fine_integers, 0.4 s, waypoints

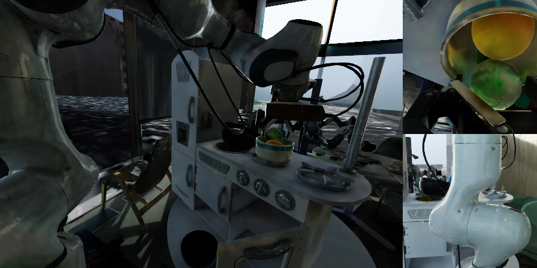R 552 -314 550, 49 11 -86, -23 97 0, 76. Camera -79 -352 687, 86 46 -24, 48 -88 4
55189,-31417,54974,-2990,25969,754,7637

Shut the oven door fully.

53642,-31739,57759,-2958,26033,764,7158
